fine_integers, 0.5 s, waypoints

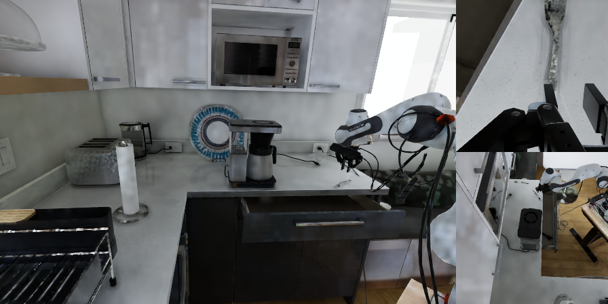R 567 -587 286, 13 -27 -96, 99 0 13, 28. Camera 62 627 716, 76 -58 -30, -60 -80 3
56668,-58727,28582,20378,20019,-1417,2769

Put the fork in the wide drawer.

57491,-59607,19734,20418,19974,-1634,2801
